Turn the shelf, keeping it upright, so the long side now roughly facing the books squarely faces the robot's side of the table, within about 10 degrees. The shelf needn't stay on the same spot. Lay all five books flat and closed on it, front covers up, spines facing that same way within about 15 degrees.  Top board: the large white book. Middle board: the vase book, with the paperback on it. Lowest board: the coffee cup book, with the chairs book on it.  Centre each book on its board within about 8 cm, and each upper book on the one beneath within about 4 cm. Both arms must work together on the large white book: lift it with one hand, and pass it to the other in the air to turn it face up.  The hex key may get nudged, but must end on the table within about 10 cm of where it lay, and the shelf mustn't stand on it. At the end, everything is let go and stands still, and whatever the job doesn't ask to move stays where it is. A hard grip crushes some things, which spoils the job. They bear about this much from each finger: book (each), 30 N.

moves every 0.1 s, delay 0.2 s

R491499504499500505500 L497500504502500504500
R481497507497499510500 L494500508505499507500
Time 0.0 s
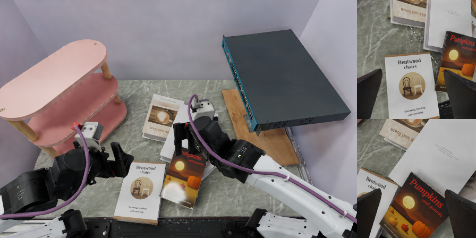C555 R507653335465556575593518531089 L454648318533547582594472478089

R469497516495499516500 L490502514507498513500
R459496523493500521500 L486504519510497517500
R460491525495501522500 L486503521510496517500
R457484528496501524500 L484502523511496518500
R454476530497500527500 L483500524512495518500
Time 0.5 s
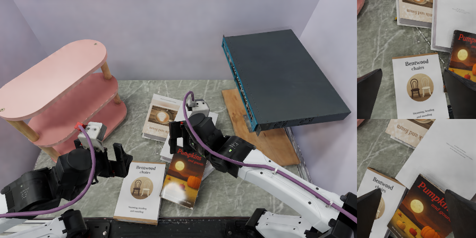C555 R501659339460560569591528529089 L452650320527548584596485477089

R457473530498501526500 L484499523511495516500
R455476532497500526500 L484499523511495518500
R454479532496500526500 L484498524511495519500
R458477529497500524500 L485497521510495517500
R458478531497500525490 L483498522510494518494
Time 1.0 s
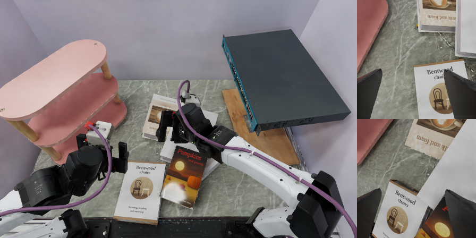C555 R488661347448557564584549524089 L447653327515544588598507480089

R457477531497499526490 L482498522510493518494
R461474529499499524493 L483497520510494516500
R459476532498499525491 L483497520510493517494
R458476532497499526492 L482496520510493519495
R462473529499499524494 L484495518509494516500
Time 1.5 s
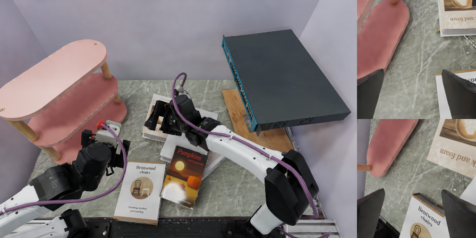C555 R476664356438552559573567518077 L443657333503540591594529484082

R461476531498498525491 L482495518509493518494
R460476531497498526491 L481495518509492519494
R464473528499498524493 L483494516508493516500
R463475530498498525491 L482495516507492518494
R463475529498498526492 L480493516508491519495
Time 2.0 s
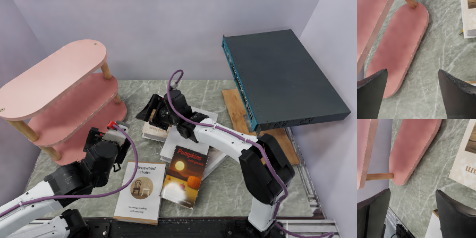C555 R464666367428542555556582511063 L438659338490534594586550491073

R467471527500498524494 L483493514507492516500
R466474528499498525492 L481496513506491518494
R465475528498497527493 L480494513506490519494
R471471525500498523495 L483492511506492515495
R471474525499497524500 L482494510505491517494
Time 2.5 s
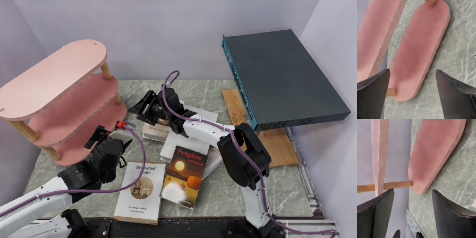C555 R454668374420532551540591505050 L434661343479528594575566497065

R471475523497497525500 L481492510506490518494
R467472526498496528500 L478493511505488522491
R468478525497496528500 L476495511503487524494
R476485518498497521500 L476491509503486524492
R483485513500497516500 L477488508503486523495
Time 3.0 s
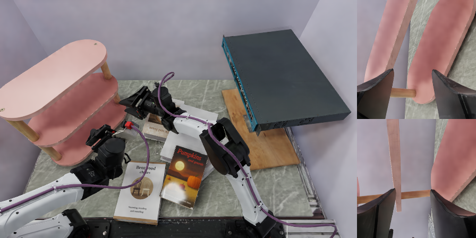C555 R441669384413514548515599498048 L428663347465518592554584504052

R490478507503498512500 L478487507501486523500
R493470504505498510500 L478488506500486523500
R496471502506499508500 L479488506497486523500
R497474502505499507500 L481490504496487522500
R497477502505499506500 L485489502498490516500
